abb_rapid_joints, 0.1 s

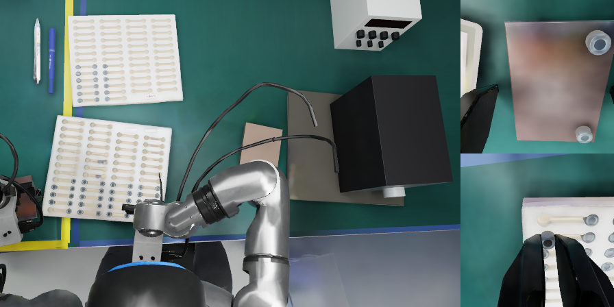R joints -90 -24 93 -31 -11 33 72, 148 13 55, -1 0 -100, 12 99 -1, 8. L joints -58 90 -72 9 53 -59 -23, 195 285 13, -1 -1 -100, -17 99 -1, 72. Camera 143 -6 846, 17 -18 -97, -4 -98 17
T_ROB_R: MoveAbsJ [-90.1,-23.8,92.8,-30.9,-10.6,32.6,72.3], vmax, fine, tool0;
T_ROB_R: g_MoveTo 8.2;
T_ROB_L: MoveAbsJ [-57.7,90.2,-72.2,8.5,53.5,-58.7,-23.0], vmax, fine, tool0;
T_ROB_L: g_MoveTo 72.3;

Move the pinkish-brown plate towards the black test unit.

T_ROB_R: g_MoveTo 0.0;
T_ROB_L: MoveAbsJ [-57.5,89.5,-72.3,9.4,54.3,-58.6,-22.9], vmax, fine, tool0;
T_ROB_L: g_MoveTo 66.1;
